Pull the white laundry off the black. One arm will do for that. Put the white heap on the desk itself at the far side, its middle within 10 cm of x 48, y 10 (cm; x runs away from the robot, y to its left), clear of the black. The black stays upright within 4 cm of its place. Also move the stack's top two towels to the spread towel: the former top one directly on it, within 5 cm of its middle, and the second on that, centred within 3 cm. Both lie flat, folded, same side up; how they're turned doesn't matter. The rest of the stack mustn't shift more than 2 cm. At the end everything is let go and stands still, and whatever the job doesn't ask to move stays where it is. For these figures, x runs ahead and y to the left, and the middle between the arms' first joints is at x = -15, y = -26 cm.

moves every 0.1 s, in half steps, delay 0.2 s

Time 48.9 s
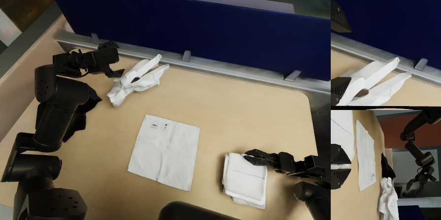C564 R585680279403508524524506597009e615634198 L448632376530562573514572433086e398630261

R502470494508500497492
R502470496510502497492
R502468494510502497492
R502468494508500497492
R503468494508500497492
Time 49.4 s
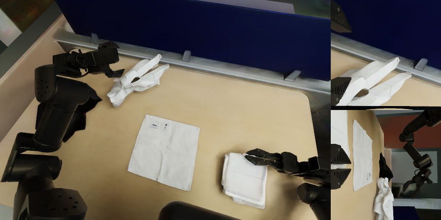C564 R584674279403508524524500597009e617631195 L448632376530562573514572433086e398630261

R502478498506500500492
R501480492506500500492e516478495
R499474490510500497492e519474488
R499474486510498495492
R497472486510500497492
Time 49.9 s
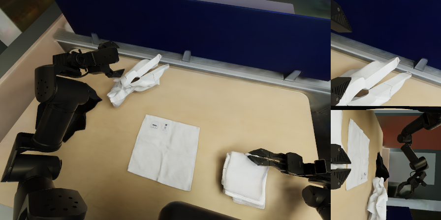C564 R584667277403508525524493597009e621627191 L448632376530562573514572433086e398630261

R499472486510500497492
R499472486510500497492
R499470488512500497492
R499480490508500499492
R502490496
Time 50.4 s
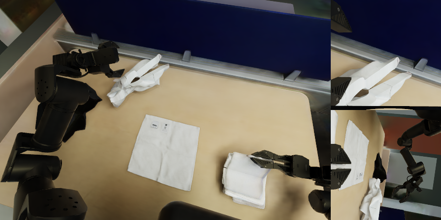C564 R583661274404508525524485596009e624623188 L448632376530562573514572433086e398630261

hold
R502496502
R502496502
Re506490502
hold
hold
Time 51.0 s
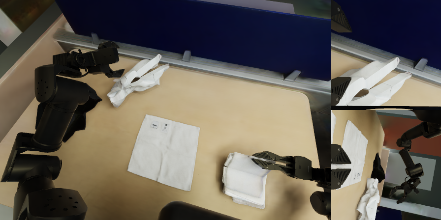C564 R583660273404507525524482595009e624621187 L448632376530562573514572433086e398630261

hold
hold
hold
hold
hold
hold
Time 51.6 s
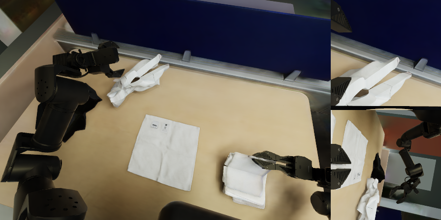C564 R583660273404507525524482596009e625620187 L448632376530562573514572433086e398630261

hold
R500498498e502496496
R498488498e501496490
R494476495500502504492e501498482
R494466495502502506492e498498474
R493460489503502508492e498498470
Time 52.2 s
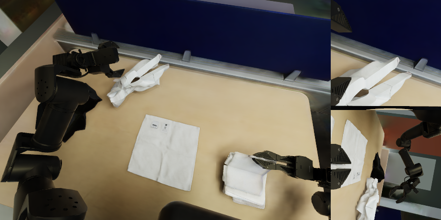C564 R583658273404507526524482595009e625620186 L448632376530562573514572433086e398630261

R495450486505502508492e497496464
R495446484504502506492e497492458
R497440482e496488456
R496440478504500500492e496484454
R498442474504500498492e496482454
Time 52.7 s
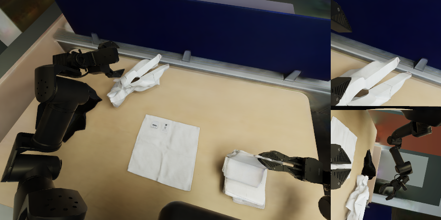C564 R582644271404501528527480594009e624618177 L448632376530562573514572433086e398630261

R496446474504500496492e496480456
R494452474502498494492e497478460
R494460476501498492492e497478466
R494468478501498492492e498480472
R495476482e498484478
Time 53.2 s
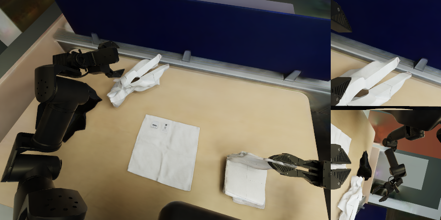C564 R581632265404504527525477594009e624613168 L448632376530562573514572433086e398630261

R495486488500500496492e499490486
R498496494e500496494
hold
hold
hold
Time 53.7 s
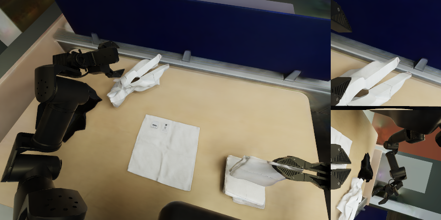C564 R581628263404508526524475594009e624610164 L448632376530562573514572433086e398630261

hold
hold
hold
hold
hold
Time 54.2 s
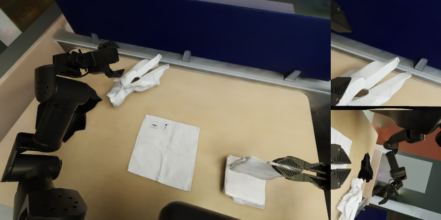C564 R580628263404508526524475594009e624610164 L448632376530562573514572433086e398630261

hold
hold
hold
hold
hold
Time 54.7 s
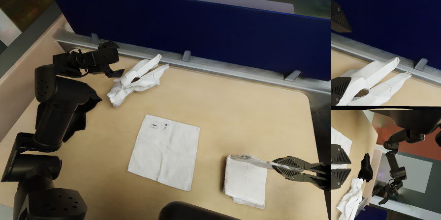C564 R580628263404508526524475594009e624610164 L448632376530562573514572433086e398630261

hold
hold
hold
hold
hold
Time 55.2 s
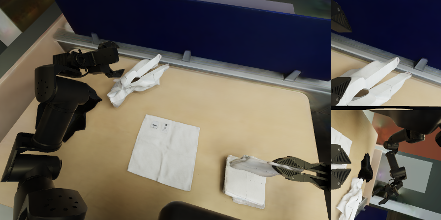C564 R580628263404508526524475594009e624610164 L448632376530562573514572433086e398630261

R498500502e500502504
R489504507498500504492e500506506
R477506512498498506492e499512510
R465510517498498506492e497520514
R454510524499498508492e495524518
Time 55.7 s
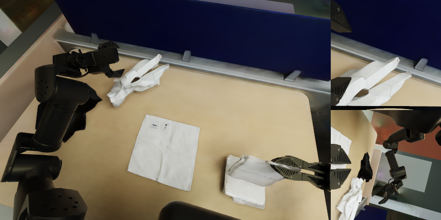C564 R578629264404506526524477594009e624612165 L448632376530562573514572433086e398630261

R440512527497498510492e496528522
R428512528495496510492e494532529
R418510529497494510492e493534535
R408508530497492510492e493536541
R398508528497490510492e494534547
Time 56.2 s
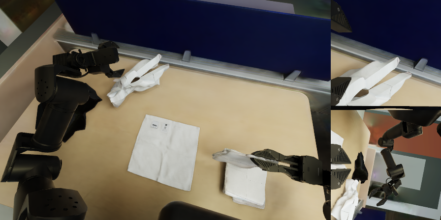C564 R563632271403499525524482595009e622618171 L448632376530562573514572433086e398630261

R390504523497488508492e494532553
R381504518497486506492e495528557
R378502510498486504492e495524559
R378502502500484500492e495520561
R381502492500484498492e495514563
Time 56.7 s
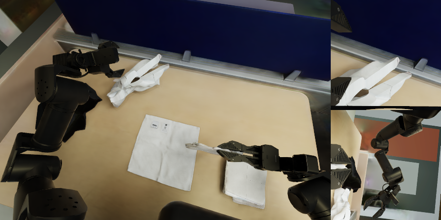C564 R535635277402494516517488598009e621626184 L448632376530562573514572433086e398630261

R386502485500484496492e495508563
R392506477500482494492e495504563
R402508474501484492492e497500560
R413512469501486492492e497496556
R425516466503486492492e498492552
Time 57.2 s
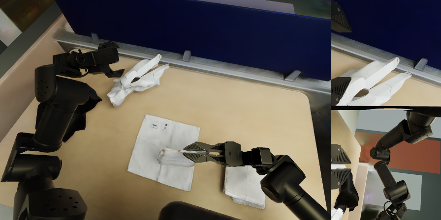C564 R507637273400499504504488599009e620628198 L448632376530562573514572433086e398630261

R437518467503486490492e498492546
R450516472501490490492e499490538
R464512477501492492492e500490530
R474512480502494494492e500492522
R485508489e499494514
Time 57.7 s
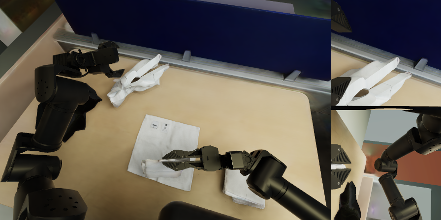C564 R493641266400507495494487599009e619627208 L448632376530562573514572433086e398630261

R494502495e500498506
hold
hold
hold
hold
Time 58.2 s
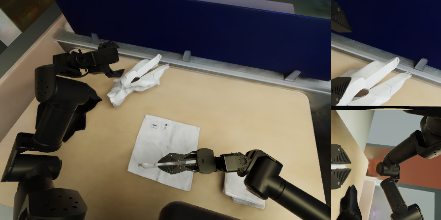C564 R491642264401508494493487599009e619626210 L448632376530562573514572433086e398630261

hold
hold
hold
hold
R499506508504498498492e494506504
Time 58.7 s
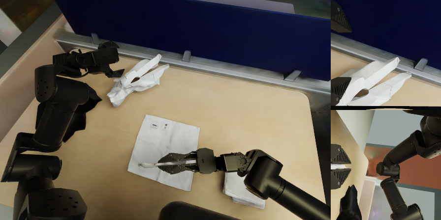C564 R491642264401508494493487599009e618627211 L448632376530562573514572433086e398630261

R494518529512498495492e479524514
R491534565519500490492e456544522
R490550597523502488492e434562527
R496560627521508486492e414572527
R505574640511516483492e397576520
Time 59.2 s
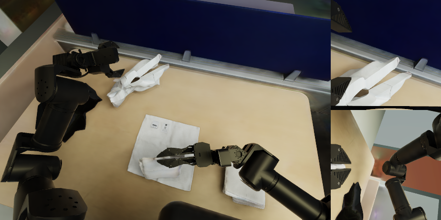C564 R489648272401515492489476597009e612632213 L448632376530562573514572433086e398630261

R517586639499522484492e389572511
R524596618485524489492e384562503
R525608586475522492492e387550497
R518606549470518496492e401538492
R508588519470514500492e423526490
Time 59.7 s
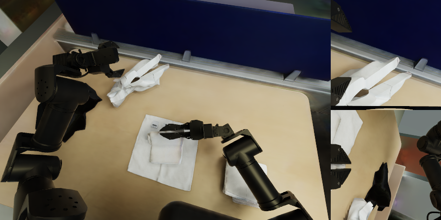C564 R492669303405530505497475597009e588648218 L448632376530562573514572433086e398630261

R502556504478508502492e453514492
R500524500490504501492e482506495
R502512500
R502508498
R502508498
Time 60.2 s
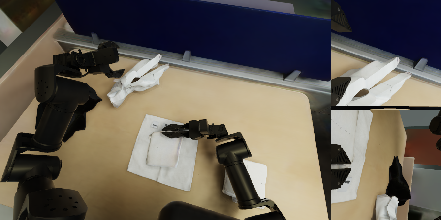C564 R494684308406532507505491599009e573653217 L448632376530562573514572433086e398630261

R502508496
R502508496
R502506498
R502504498
R502504498
R502504498
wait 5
R500500500500500500518
R500500500500500500518
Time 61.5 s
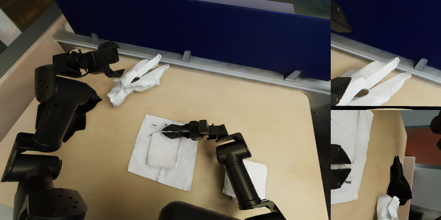C564 R494684308406532508505491599009e573653217 L448632376530562573514572433086e398630261

R498498500500500502515
R498494502502500502506
R498494502
R498494502
R498496502
